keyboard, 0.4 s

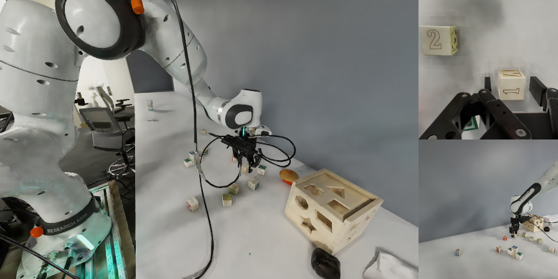R 150 429 553, 0 100 0, -67 0 74, 55. Camera 450, -2 45 89, 100 4 0

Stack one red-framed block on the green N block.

> d1 x43
